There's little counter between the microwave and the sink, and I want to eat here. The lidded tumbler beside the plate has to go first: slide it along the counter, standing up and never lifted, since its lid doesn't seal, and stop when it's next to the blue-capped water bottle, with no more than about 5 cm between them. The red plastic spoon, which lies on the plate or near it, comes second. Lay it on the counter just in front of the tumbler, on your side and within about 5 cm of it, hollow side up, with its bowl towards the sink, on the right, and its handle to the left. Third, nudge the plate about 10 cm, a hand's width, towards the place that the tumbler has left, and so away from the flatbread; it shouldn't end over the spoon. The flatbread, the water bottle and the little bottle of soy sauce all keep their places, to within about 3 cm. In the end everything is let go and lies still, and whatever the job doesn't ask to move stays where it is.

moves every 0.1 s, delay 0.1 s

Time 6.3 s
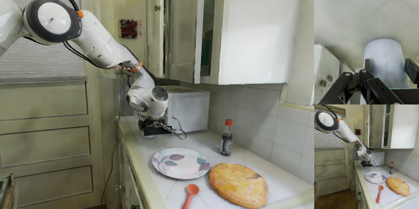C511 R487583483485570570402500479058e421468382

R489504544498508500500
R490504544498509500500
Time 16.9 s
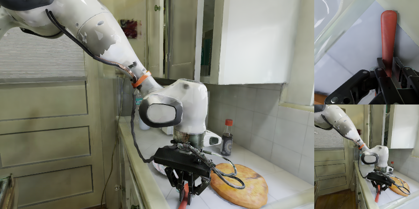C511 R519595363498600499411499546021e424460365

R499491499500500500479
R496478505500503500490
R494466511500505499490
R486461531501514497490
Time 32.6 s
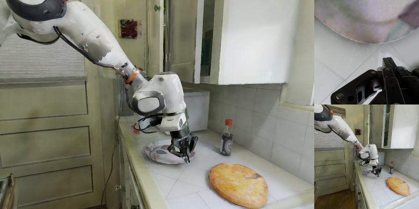C511 R528585403527596511589471535007e414460380

R440451477500501502540
R443459481500501502540
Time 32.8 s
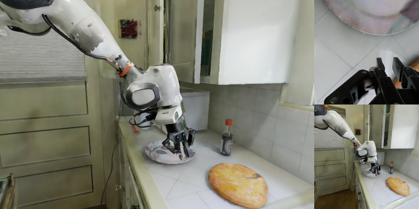C511 R523578399527596510589472535027e409454376

R450466485501501501540
R467478491501501501540
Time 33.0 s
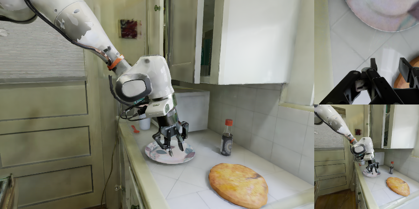C511 R515572396526596510589473535046e402448371

R482487495501501500539
R494493498500501499529
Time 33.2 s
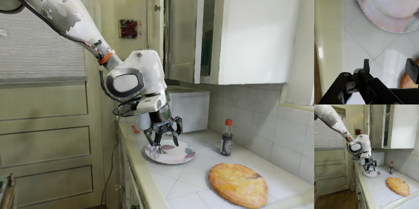C511 R509569395524596511590473535065e398444366

R501496499499502499519
R505496499498502498510
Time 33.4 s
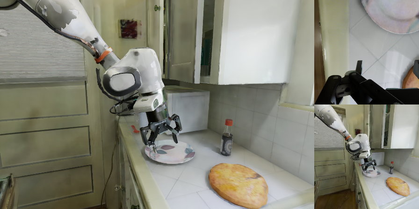C511 R507569395524596512590474535085e397443364

R507496500498502498500
R507495500
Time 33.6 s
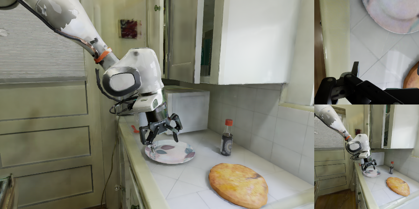C511 R507569395524597511590474535090e397443364

R506496501
R505496501
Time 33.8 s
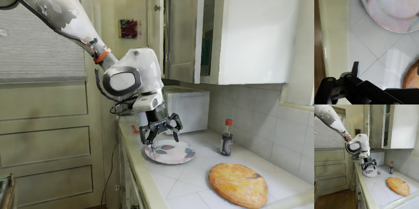C511 R507569395524596510590473534089e397443364

R504497501
R503499500
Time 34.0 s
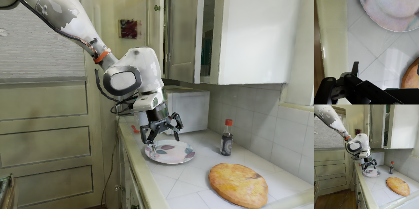C511 R508568395525596510590473534089e397443364

hold
hold
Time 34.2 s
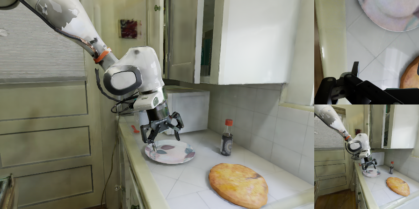C511 R509568395526596510590473534089e397443364

hold
hold
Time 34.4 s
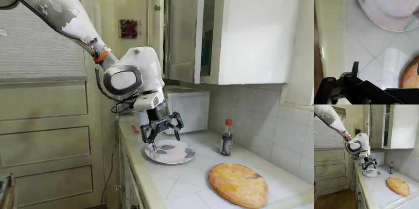C511 R509568395526596510590473534089e397443364

hold
hold
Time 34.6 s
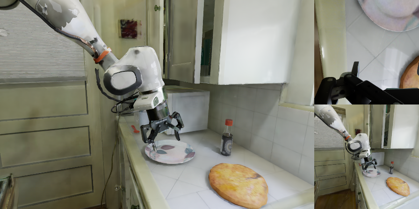C511 R509568395526596510590473534089e397443364

hold
hold
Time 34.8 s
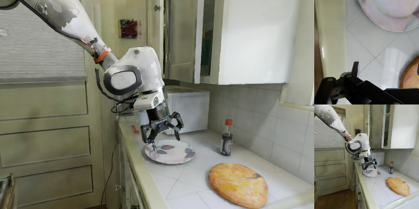C511 R509568395526596510590473534089e397443364

hold
hold
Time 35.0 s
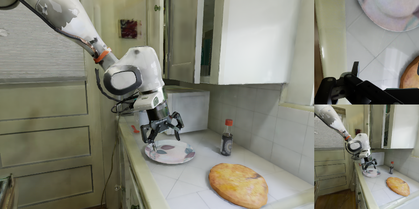C511 R509568395526596510590473534089e397443364

hold
hold
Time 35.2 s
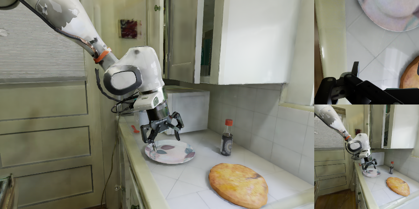C511 R509568395526596510590473534089e397443364

hold
hold
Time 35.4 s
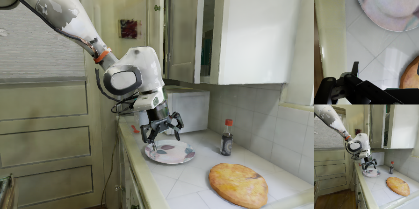C511 R509568395526596510590473534089e397443364

done
